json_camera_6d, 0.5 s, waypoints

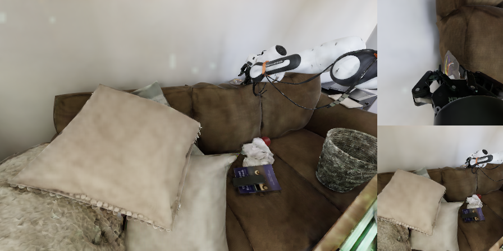R 364 -321 1155, -29 18 94, 20 97 -12, 58. Camera 944, 6 -82 -57
{"arm": {"position": [0.364, -0.321, 1.155], "rotation": [0.935, -0.156, 0.319, 0.203, 0.972, -0.120], "gripper": 0.058}}

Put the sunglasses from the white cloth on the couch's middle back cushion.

{"arm": {"position": [0.377, -0.334, 1.107], "rotation": [0.935, -0.156, 0.318, 0.208, 0.968, -0.137], "gripper": 0.068}}
